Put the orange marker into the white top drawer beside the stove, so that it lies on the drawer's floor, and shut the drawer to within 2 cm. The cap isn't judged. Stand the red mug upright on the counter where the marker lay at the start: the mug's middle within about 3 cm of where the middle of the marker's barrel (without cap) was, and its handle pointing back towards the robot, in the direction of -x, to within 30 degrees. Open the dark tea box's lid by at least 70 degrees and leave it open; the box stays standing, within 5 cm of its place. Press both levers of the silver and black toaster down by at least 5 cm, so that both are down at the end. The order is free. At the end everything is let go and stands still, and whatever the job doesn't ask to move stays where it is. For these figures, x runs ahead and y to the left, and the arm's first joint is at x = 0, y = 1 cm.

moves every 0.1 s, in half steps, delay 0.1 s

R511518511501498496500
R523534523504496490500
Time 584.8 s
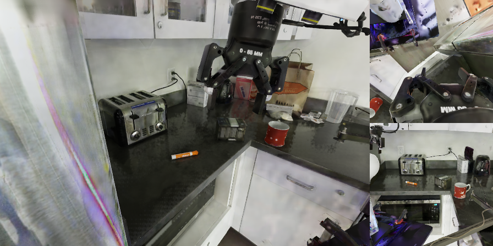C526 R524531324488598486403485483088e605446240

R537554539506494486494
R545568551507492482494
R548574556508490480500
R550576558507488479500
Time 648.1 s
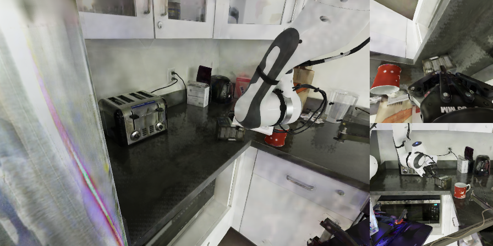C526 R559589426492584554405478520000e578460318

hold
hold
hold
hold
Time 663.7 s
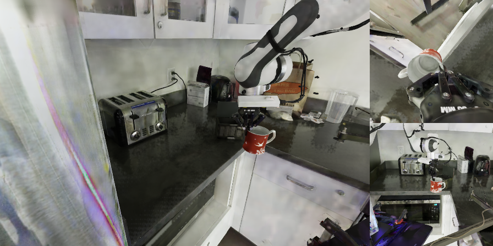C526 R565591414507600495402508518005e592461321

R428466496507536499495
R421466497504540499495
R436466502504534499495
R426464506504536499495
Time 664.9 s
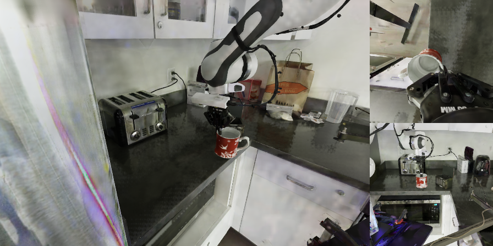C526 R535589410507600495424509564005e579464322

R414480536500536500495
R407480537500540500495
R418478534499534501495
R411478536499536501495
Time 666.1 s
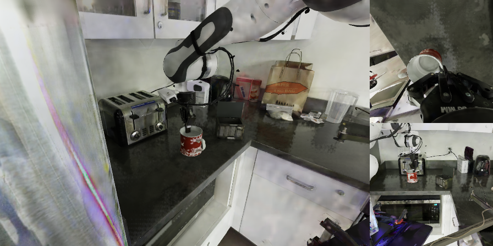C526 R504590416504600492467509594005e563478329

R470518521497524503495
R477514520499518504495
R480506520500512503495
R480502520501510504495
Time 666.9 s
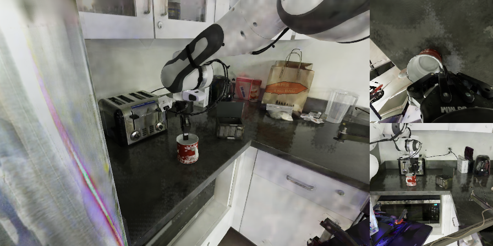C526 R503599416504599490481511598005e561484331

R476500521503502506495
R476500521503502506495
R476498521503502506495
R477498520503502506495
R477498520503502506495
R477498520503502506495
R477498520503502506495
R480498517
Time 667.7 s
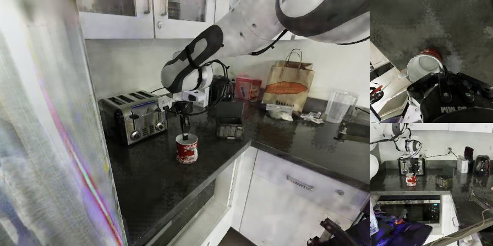C526 R502599417503599490481510598005e560485332

R483498514
R487498513
R492498509
R497498506
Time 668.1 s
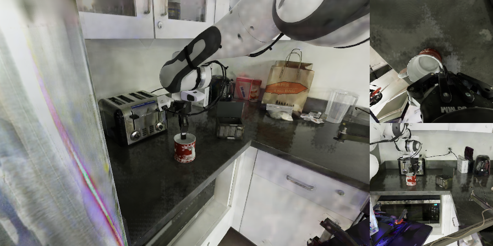C526 R500599419502600491482509598005e560486332

hold
hold
hold
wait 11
R501498499500498500527
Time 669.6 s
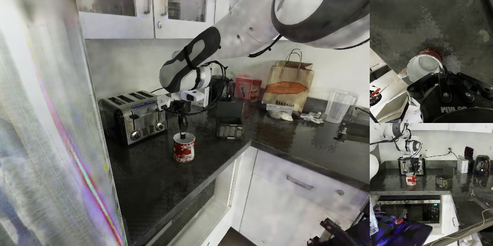C526 R499599419501600491482509598005e559487332

R501498499500498500527
R501498499500500500525
R500498497500500500515
R499498496500500500506
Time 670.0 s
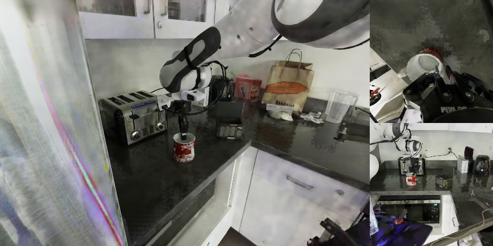C526 R500599419502600491481509598029e559487332

R499498496
R499498496
R499498496
R499498496
R499498496
R499498496
R499498496
R500472497
R500446497
R503424497510488501500
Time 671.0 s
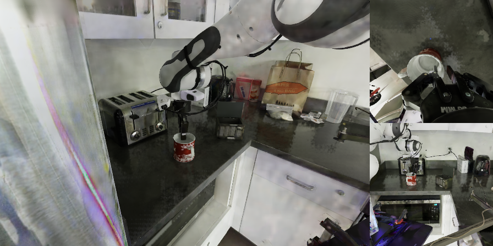C526 R499598420501600492481508598032e560486332

R504412493517476503500
R506416491524464504494
R507426493530458504494
R503442497533456504492
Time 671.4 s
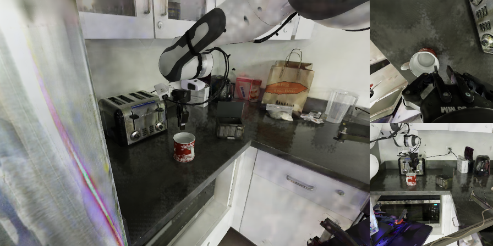C526 R498586421498600500470499596028e561478328

R497454503533454504500
R486464511533454504494
R477470520533454504500
R470474527531454506493
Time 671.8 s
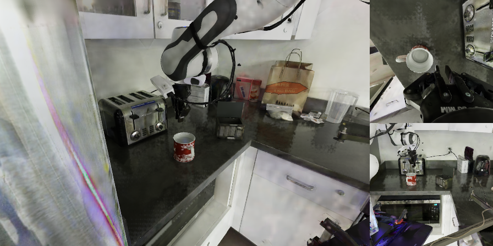C526 R495578423493598516451483585021e564471323

R468474533533454507500
R466474534533454507493
R466474537534454506500
R466474537534454506493
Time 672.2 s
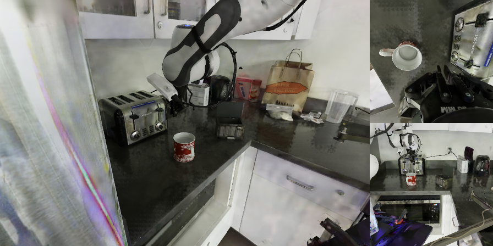C526 R488574429483594531432466565011e565469322

R463474537534454506500
R461476537531456506494
R463480537528458506500
R468488533524466504500
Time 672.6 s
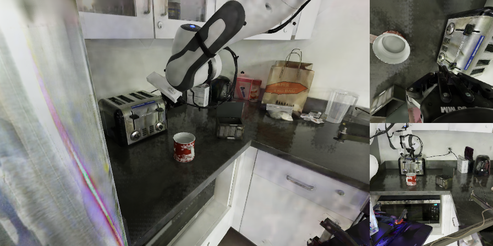C526 R483569433473588540423456546006e566469323

R472494531521472504500
R475498528518476504500
R476498527516478504500
R479498527514480506490
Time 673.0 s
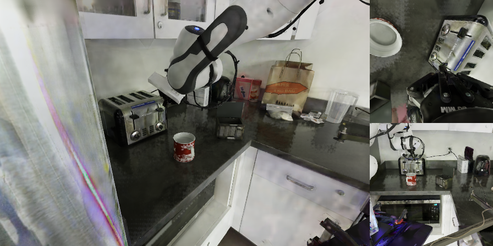C526 R479567435466583544418451530005e568471325

R480498528513484504495
R482498530513486504495
R479498530513486504500
R479498530511486503500
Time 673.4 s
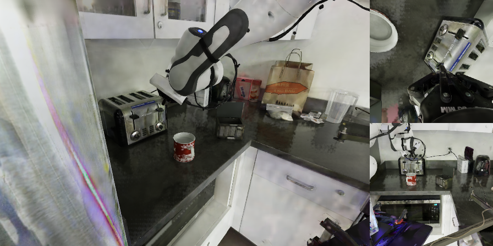C526 R477565437461580545417448520000e569472326

R482502527508490503500
R487502527506494503500
R490504524506496503500
R490504524
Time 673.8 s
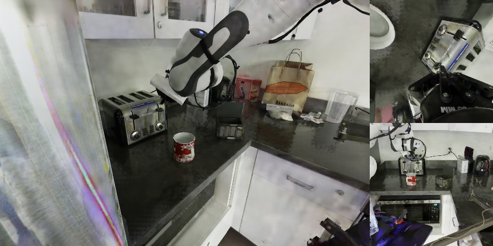C526 R476565437459579546417447517000e570473327

R492504523
R492504520
R494504514
R496502507
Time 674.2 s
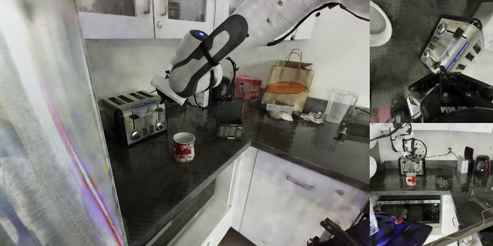C526 R475565439458578547417447515000e570474329

hold
hold
R500496497
R503498497
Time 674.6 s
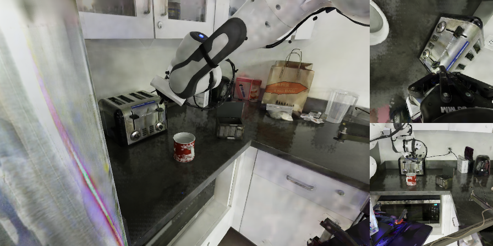C526 R474566440457577547417446514000e569476330

R503498497
R503500497
R503500497
R503500497
R503500497
R503500497
R503500497
R503500497
R503500497
R503500497
R503500497
R503500497
R503500497
R494510520
R486520540
R476538564
R468552584
R464556582
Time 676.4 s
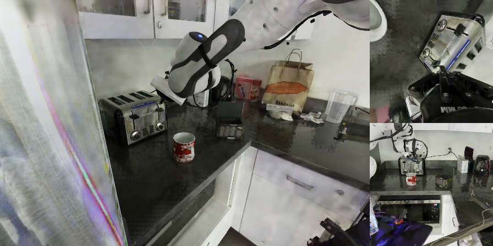C526 R474568445458578547416447514000e568480332

R468570567
R473580547
R479590533
R483590526
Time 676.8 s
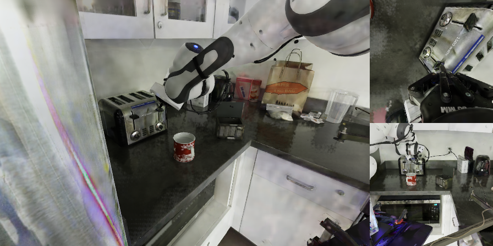C526 R472578450459579546416448514000e566489336

R483566523
R483556523
R483550523503502506500
R485548521503502506500
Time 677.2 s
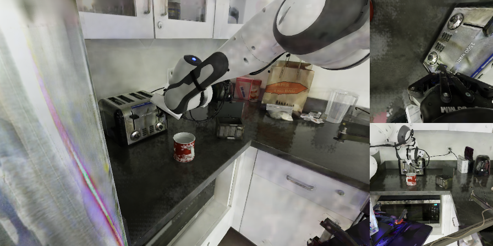C526 R472586450459580545416448515000e564495338

R485544521503502506500
R485540521504502504500
R486534520504502504500
R486530520504502504500
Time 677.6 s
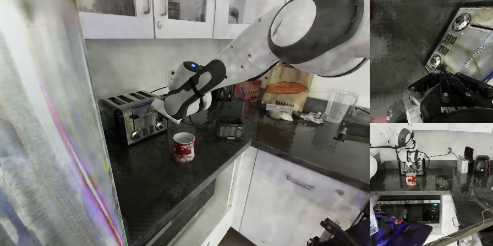C526 R472591450459580545416449515000e563498339

R486534520503502506500
R486540520503502506500
R486544520503502506500
R486544520503502506500
R486544520503502506500
R486544520503502506500
R486544520503502506500
R486544520503502506500
R486544520503502506500
R486544520503502506500
R486544520503502506500
R494522511503502506500
R503500500503502506500
R486468475503502506500
R469436449503502506500
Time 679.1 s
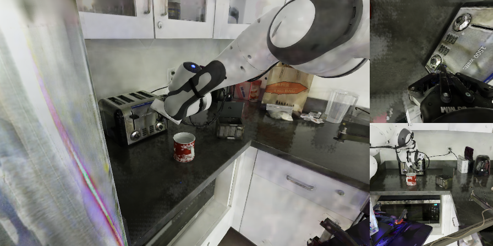C526 R471591450459579546416448514000e562497338

R447410422
R433394405
R433406408497506503500
R442428417496508501500
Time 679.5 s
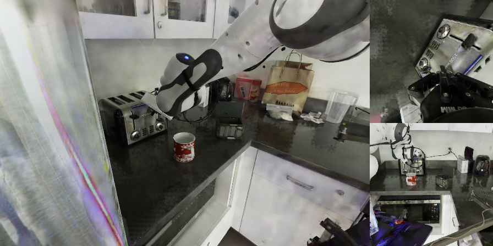C526 R459577440456577547417446510000e559489333

R450452428494508500500
R473476451493508499500
R465500459493508499500
R453518465493508499500
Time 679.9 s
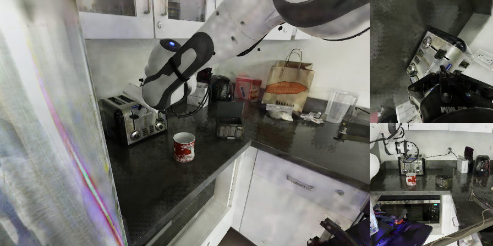C526 R451570432456577547417446511000e553483326

R455524472494508500500
R465544482494506500500
R479564496496506501500
R489584509496506501500
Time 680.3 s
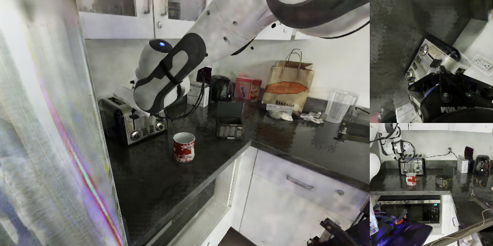C526 R446573426458578546416447511000e550484324

R492592514497506503500
R486570517500506506500
R482564516501506507500
R480556514501506507500
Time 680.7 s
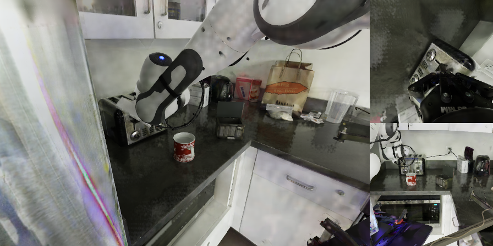C526 R448584426459579545415449513000e548488325

R479552513501506507500
R479548513500506508500
R479542513500506508500
R479536513500504508500
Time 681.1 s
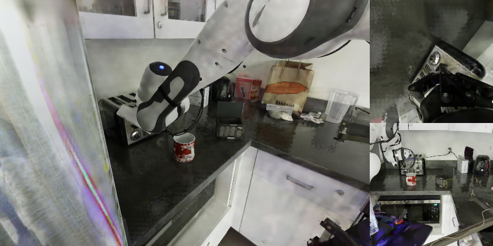C526 R448589426460579546415449513000e546491326

R479532513501504507500
R482532513501504507500
R482536513500504506500
R482540513500504506500
R482540513500504506500
R482540513500504506500
R482540513500504506500
R482540513500504506500
R482540513500504506500
R482540513500504506500
R482540513500504506500
R482540513500504506500
R489524506500504506500
R496508499500504506500
R514478486500504506514
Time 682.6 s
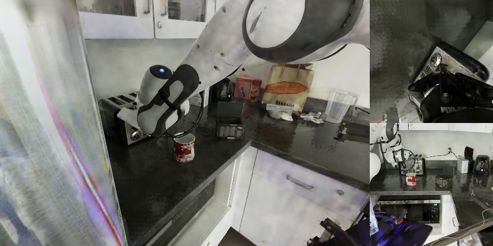C526 R448591427459579546415449513000e546491326

R532450476500504506513
R561426467499504507540
R583408459496506504531
R596408457494504503540
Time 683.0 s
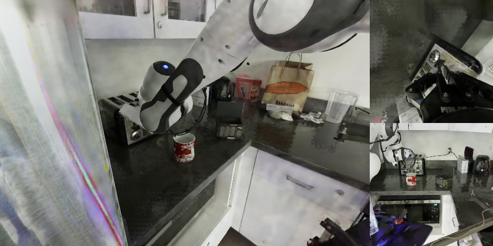C526 R452583426458577548416447512022e549485324

R597414450494504503540
R578434450496500501540
R559454452496498501539
R535476459496498501529
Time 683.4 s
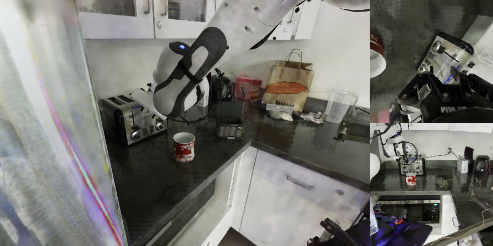C526 R464571423459578548416447515060e557472320

R518492467497498503520
R507500476497498503510
R499504482
R496502487
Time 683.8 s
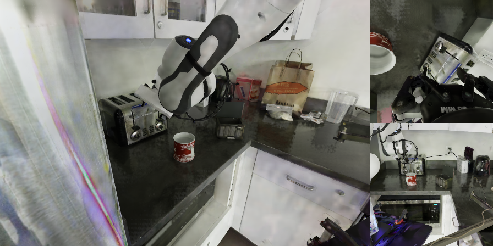C526 R467570420459578547416448515080e560468318

R496500490
R499498493
R499498496
hold
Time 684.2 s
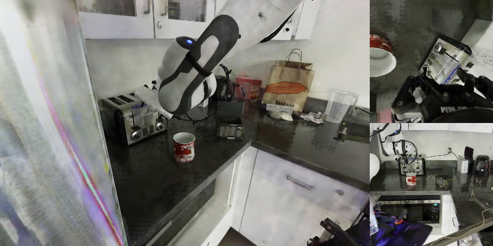C526 R466570419458578546417447514080e560468318

hold
hold
hold
hold
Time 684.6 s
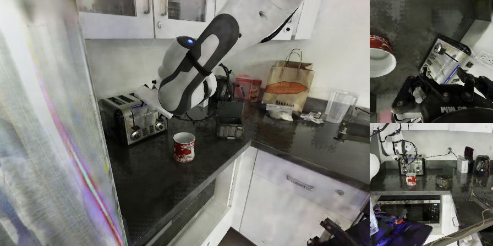C526 R466569419458578546417446514080e560468318

hold
hold
hold
hold
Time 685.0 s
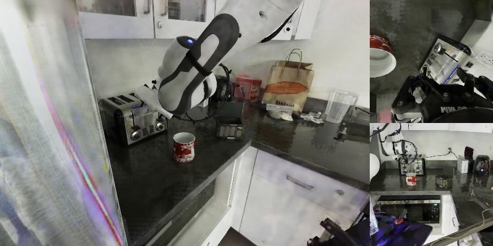C526 R466569419458578546417446514080e560468318

hold
hold
hold
hold
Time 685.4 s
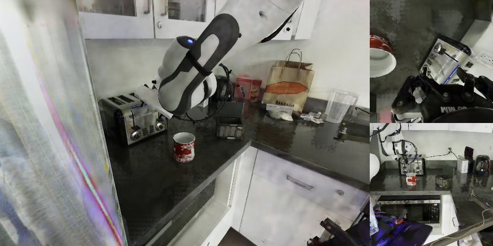C526 R466569419458578546417446514080e560468318

hold
hold
hold
hold
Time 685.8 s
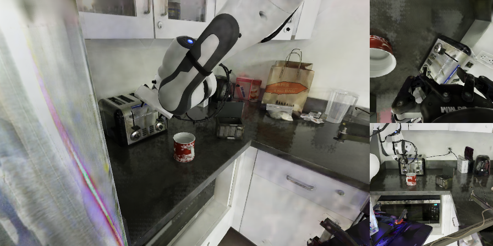C526 R466569419458578546417446514080e560468318

done
